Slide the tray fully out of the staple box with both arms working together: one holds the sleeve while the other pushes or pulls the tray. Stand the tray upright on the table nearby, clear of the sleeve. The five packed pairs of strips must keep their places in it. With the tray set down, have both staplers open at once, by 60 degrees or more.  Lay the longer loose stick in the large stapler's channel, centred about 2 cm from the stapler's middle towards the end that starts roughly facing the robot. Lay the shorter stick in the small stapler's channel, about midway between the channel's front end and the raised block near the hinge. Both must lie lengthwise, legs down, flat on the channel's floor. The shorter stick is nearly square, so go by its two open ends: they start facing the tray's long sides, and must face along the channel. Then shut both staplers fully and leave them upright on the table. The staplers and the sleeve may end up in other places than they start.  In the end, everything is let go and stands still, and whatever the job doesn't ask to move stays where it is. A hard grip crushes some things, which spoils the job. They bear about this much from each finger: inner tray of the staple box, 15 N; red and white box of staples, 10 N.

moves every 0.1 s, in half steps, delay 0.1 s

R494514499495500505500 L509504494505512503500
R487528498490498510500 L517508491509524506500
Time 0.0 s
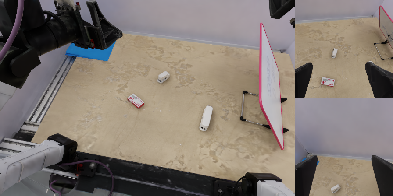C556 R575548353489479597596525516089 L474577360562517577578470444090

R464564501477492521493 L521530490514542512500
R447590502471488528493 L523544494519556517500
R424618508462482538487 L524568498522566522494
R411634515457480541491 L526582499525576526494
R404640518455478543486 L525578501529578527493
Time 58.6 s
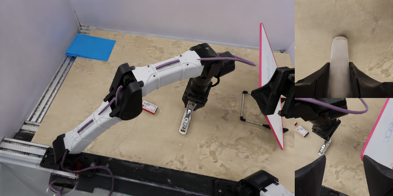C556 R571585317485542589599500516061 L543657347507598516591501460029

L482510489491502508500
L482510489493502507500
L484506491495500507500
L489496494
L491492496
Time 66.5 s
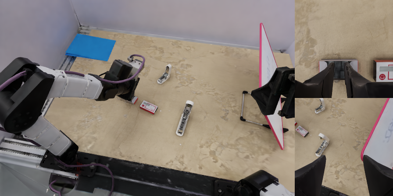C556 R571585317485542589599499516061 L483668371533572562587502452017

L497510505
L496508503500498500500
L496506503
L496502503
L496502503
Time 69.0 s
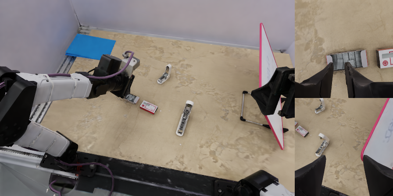C556 R571585317485542589599499516061 L479661371542570558580501441018

L498516488498512500500
L503516495498508500500
L506516497
L506516497
L506508497
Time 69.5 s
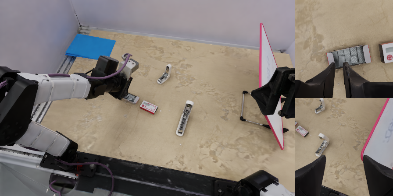C556 R571585317485542589599499516061 L478664370543571555578501437014

L506502497
L508498499
L506498499
L506498497
L506500497
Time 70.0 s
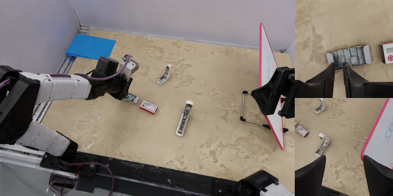C556 R571585317485542589599499516061 L478665370544571555578501437014

L504500497
hold
hold
hold
hold
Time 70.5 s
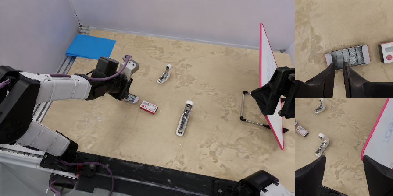C556 R571585317485542589599499516061 L478665370545571555577501436014

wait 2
L500502502
L501502504500498500500
L503506504500498500495
L503508504500496500495
L503510506
L501512506
L501512506
L498512502
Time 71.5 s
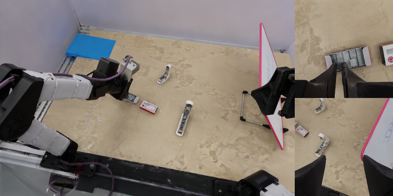C556 R571585317485542589599499516061 L479667370545571555577501436009

L498508502
L498504502498496500500
L501502504500496500507
L501502504500496500507
L501502506500496500507
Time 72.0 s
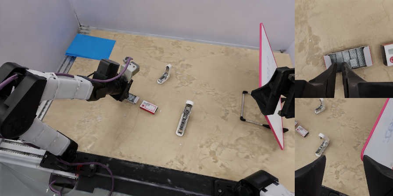C556 R571585317485542589599499516061 L479668370545571554577501436012

L501504506
L501508504
L501508504
L498506502
L498504500
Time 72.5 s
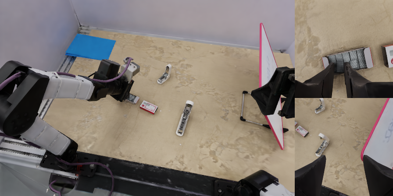C556 R571585317485542589599499516061 L479669370545571554577501436017

L498504500
L498502500
L498502500498496500494
L498502500498496500494
L498502500498496500494
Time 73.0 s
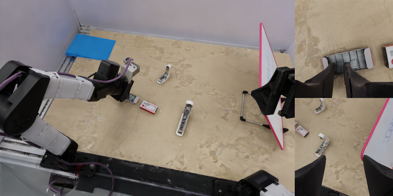C556 R571585317485542589599499516061 L479669370545571555577501436014

hold
hold
hold
L500502498498500502495
L500502498498500502495
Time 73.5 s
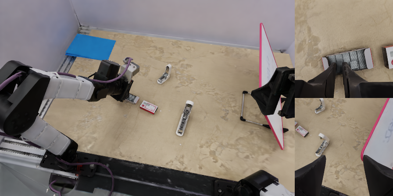C556 R571585317485542589599499516061 L479669370544571555578500437011

L500502498498500502495
L500502498498500500504
hold
hold
L504482509504500499500
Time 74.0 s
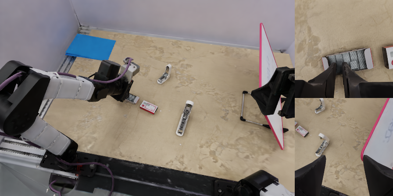C556 R571585317485542589599499516061 L479669370544571555578501437011

L510462521507500497500
L510460521506500497500
L510458521506502497500
L505456515504498497500
L500454512
L509444504504490497500
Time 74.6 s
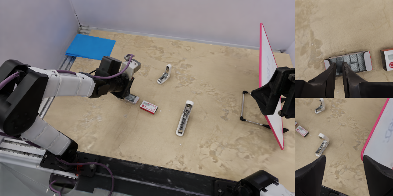C556 R571585317485542589599499516061 L480667372543572554578500437011

L518432501506484497500
L547438479506476497500
L568450461502472498500
L590464438500468498500
L600468428500464498500
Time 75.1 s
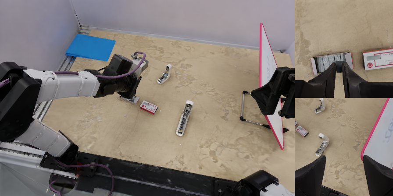C556 R571585317485542589599499516061 L489661366539573555581501441011

L606474425498464500500
L605480421498464502500
L601482422497464505500
L599482420499464504500
L598480427498468502500
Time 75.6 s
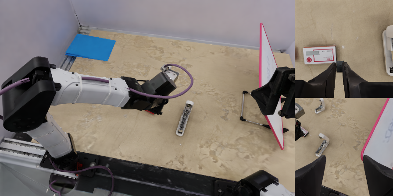C556 R571585317485542589599499516061 L514658347533576556586501449011

L597482431500470502500
L578488449502476500500
L564492462502482500500
L523508481503488504500
L499518496505492505500
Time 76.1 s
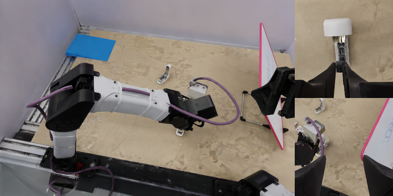C556 R571585317485542589599499516061 L535658333528578557590500456011

L485512507505494505500
L486504511507494503500
L487502508507496503500
L487500508507496503500
L487502508507496503500
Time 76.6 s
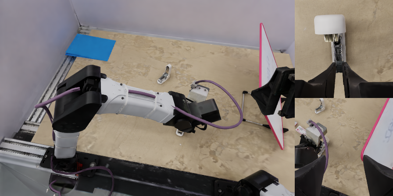C556 R571585317485542589599499516061 L536660332526578557591501458011

L487502508505496503500
L489500506
L493498505
L494498503
L494498501
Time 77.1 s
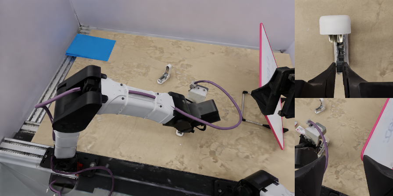C556 R571585317485542589599499516061 L535660333524577559591502460011

L496498501
hold
hold
hold
hold
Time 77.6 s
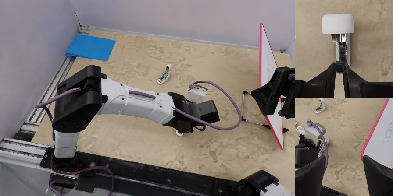C556 R571585317485542589599499516061 L534660333523577559592503460011

hold
L502496500
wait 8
L511488502501500496500
L519476505501498494500
L522478506501496494500
L524480508501496494500
L526490507501496494500
L522500506501496496500
L509518502500496500500
L496532501501498506500
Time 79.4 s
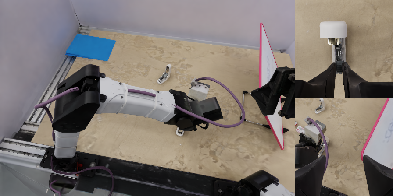C556 R571585317485542589599499516061 L536657333525576560592500461011

L494534501501498508500
L494534501501498508500
L496530503501498506500
L496528503501498506500
L496528503501500506500
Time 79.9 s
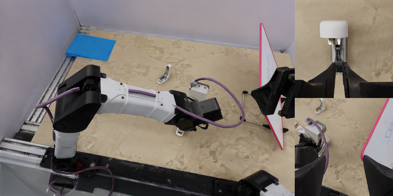C556 R571585317485542589599499516061 L536658333524576560593500462011

L496526503501500506500
L496524503
L501514504
L505504503
L505496503
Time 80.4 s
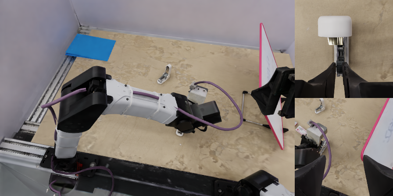C556 R571585317485542589599499516061 L535662333522577560593503462011

L504496501
hold
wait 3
L496498499
L493498497
L493498497
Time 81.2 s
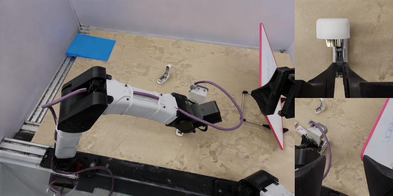C556 R571585317485542589599499516061 L535662333522577560593503462011

L495496497
L500492498
L500492498
L500492498
L500492498
L500492498
L500492498
L500492498
L500492498
L500492498
L500492498
L500492500
L500494500
hold
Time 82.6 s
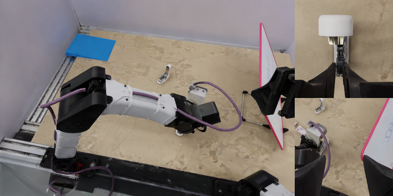C556 R571585317485542589599499516061 L535662333522577560593503462011

hold
hold
hold
L502502500
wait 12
L504502499
L506502499
L506502499
L504502499
L504504499
L502506500
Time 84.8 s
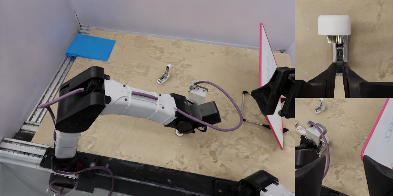C556 R571585317485542589599499516061 L535661333523577560592502462011

L502506500
L500506500
L500506500
hold
hold
hold
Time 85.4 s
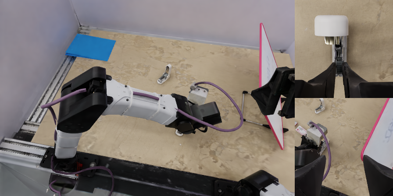C556 R571585317485542589599499516061 L536662333523577560592503462011

hold
L496500501
L494500501
L494500501
L494500501
L494500501
L494500501
L494500501
L494500501
L494500501
L494500501
L496500501
hold
L500496500
L502494502
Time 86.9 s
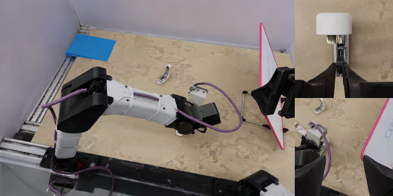C556 R571585317485542589599499516061 L535663333522577560592504462011

L502494500
L502494500
L502494500
L502494500
L502494502
L502496500
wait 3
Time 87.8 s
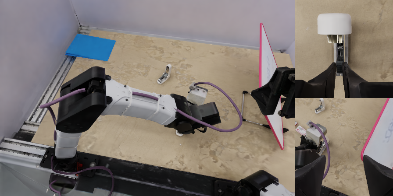C556 R571585317485542589599499516061 L535662333522577560592503462011

L502500500
L506500499
L506500499
L504500499
L504500499
L504500499
L504500499
L504500501
L504500501
L504500501
L504500499
L504500499
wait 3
L498504500
L498504500
L498504500
L498504500
L498504500
L498504498
L498506498
L498506498
L498506500
L498504500
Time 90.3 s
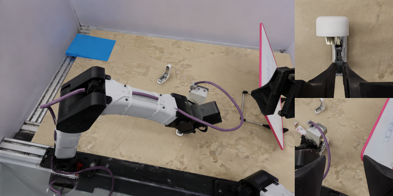C556 R571585317485542589599499516061 L536661333523577560593502462011

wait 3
L498500500
L496502501
L496502501
L496502501
L496502499
L496502499
L496502499
L496502499
L496502499
hold
hold
L502494502
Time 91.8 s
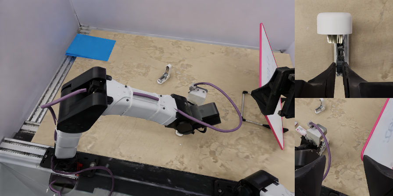C556 R571585317485542589599499516061 L535662333522577560592504462011

L504494501
L504494499
L504494499
L504494499
L502494502
L502494500
L502496500
L502496500
L502496500
L500496500
L502496500
L500496500
L500496500
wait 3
L500504500
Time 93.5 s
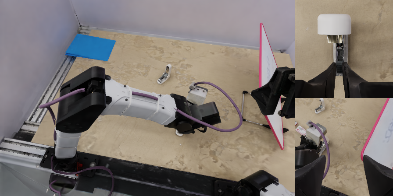C556 R571585317485542589599499516061 L535662333523577560593502462011

L500508500
L500508500
L500508500
L498508498
L496508499
L496508499
L498506500
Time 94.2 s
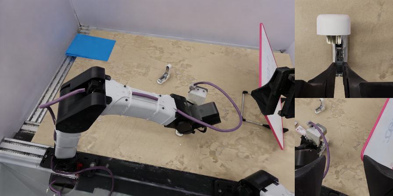C556 R571585317485542589599499516061 L535662333523577560593502462011

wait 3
L500504500
L500506500
L500506500
L500506500
L498506500
L500506500
L498506498
L498506498
L498506498
L498504500
hold
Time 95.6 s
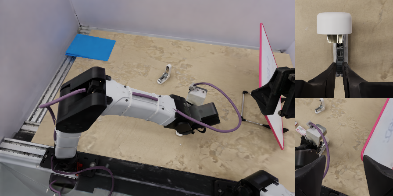C556 R571585317485542589599499516061 L535662333523577560592502462011

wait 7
L498502500500500502514
hold
hold
L500502500500500502490
L498502500500500502489
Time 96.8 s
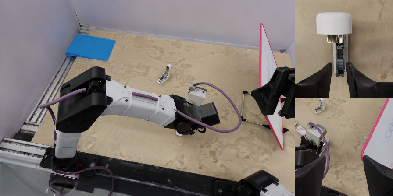C556 R571585317485542589599499516061 L535663333523577560592502462023

L500502500500500500492
hold
hold
hold
L500498500500500500514
L500498500500500500514
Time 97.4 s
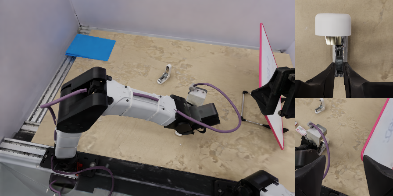C556 R571585317485542589599499516061 L535663333523577560592503462015

L500498500500500500511
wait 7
L509468502501498494500
L517436505503498485500
L517430503502500487500
L515428503504500487500
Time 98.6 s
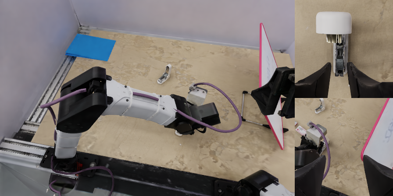C556 R571585317485542589599499516061 L535662333522577560592503462028

L501436506502500489500
L487446507503502493500
L470448522504506491500
L454452535506510489500
L419466556508512488500
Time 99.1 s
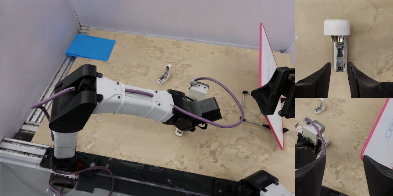C556 R571585317485542589599499516061 L533656334525576560592502460028

L406474573510514486500
L393484579512516486500
L391488580512518488500
L393490579512520488495
L395492579514522487495
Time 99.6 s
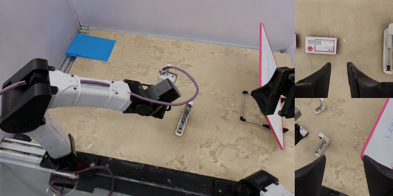C556 R571585317485542589599499516061 L507657347526575561590504457027

L403494579514518485494
L409496578515516485500
L437506567512512488500
L460516556510510490500
L491518538506508491500
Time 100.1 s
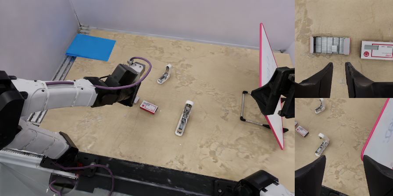C556 R571585317485542589599499516061 L482661361526573563590504458021

L507520527506506491500
L515518515503506493500
L512514510503504493500
L512504508503502493500
L510500508505502493500
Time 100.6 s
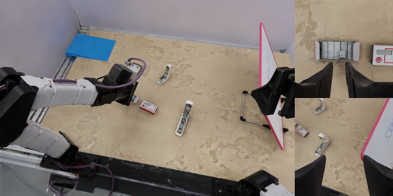C556 R571585317485542589599499516061 L481665364527573562589504456021

L509498506505502493500
L509498506503502493500
L509498506503500493500
L509498506503500493500
L507498505503500493500
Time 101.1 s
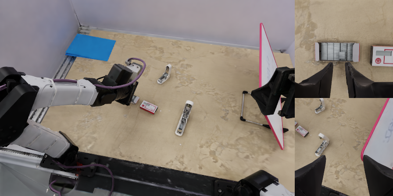C556 R571585317485542589599499516061 L481665364528573563589504455021

L505500503
hold
hold
hold
hold
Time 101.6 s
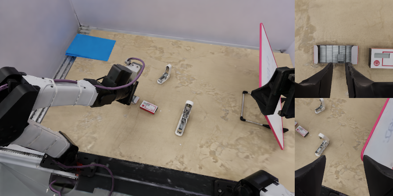C556 R571585317485542589599499516061 L482665365530571563589502455021

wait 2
L500500500
L503500504500502500500
L505502507
L508504511
L511506514
L514502520504504497500
L514500522506504497500
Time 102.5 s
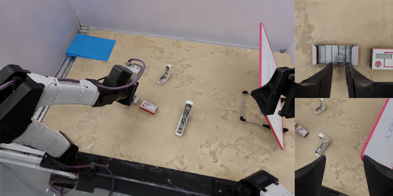C556 R571585317485542589599499516061 L482667365530573562589502455021

L514498522506502497500
L512498518506502497500
L511500514
L508500511
L505502507504502499500
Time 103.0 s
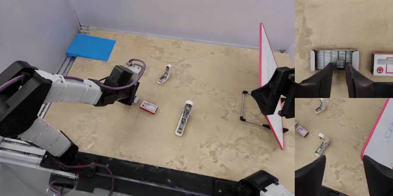C556 R571585317485542589599499516061 L483669367531572562589501455021

L503502504
hold
hold
hold
L500502500500504502494
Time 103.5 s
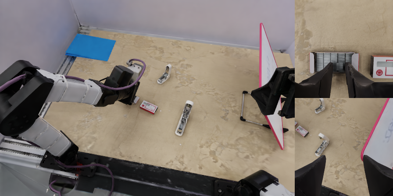C556 R571585317485542589599499516061 L483669368531571563589501455021

L500502500500502502494
L500502500500502502490
L500500500500500502494
hold
hold
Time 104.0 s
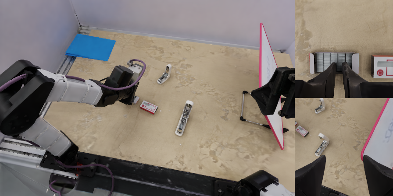C556 R571585317485542589599499516061 L483670368531571563589502454012

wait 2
L500500500498500500495
L500500500498500500495
L500500500498500500495
L500500500498500500504
hold
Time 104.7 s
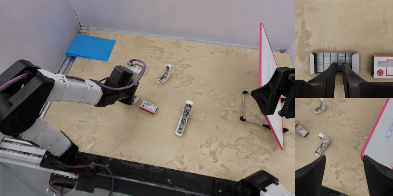C556 R571585317485542589599499516061 L483670368531571563589502454011

hold
L508480509504500497500
L514460520507500495500
L514458520505500495500
L512458518505500495500
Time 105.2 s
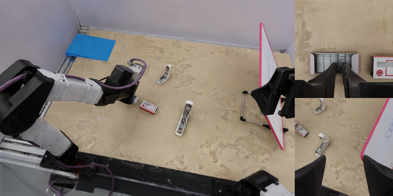C556 R571585317485542589599499516061 L484668368531571563589502454011

L506466511502502500500
L501472504498502502500
L515460514500506500500
L531448523502510498500
L561448543503520495500
